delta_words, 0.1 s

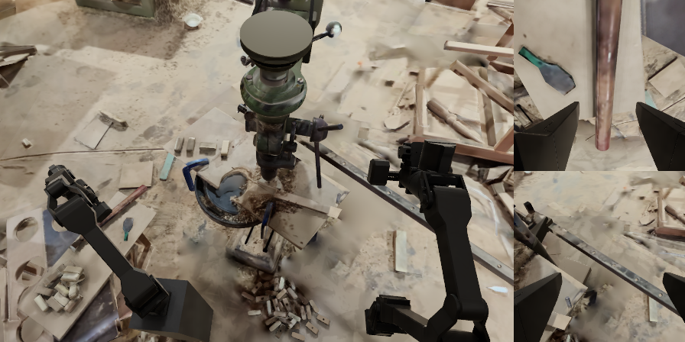R 376 704 430, 6 67 74, 100 0 -8, 86. L -577 1095 488, 10 99 12, -75 0 66, 49. Camera 979, 1 86 51, 100 -1 0

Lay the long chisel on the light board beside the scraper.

done
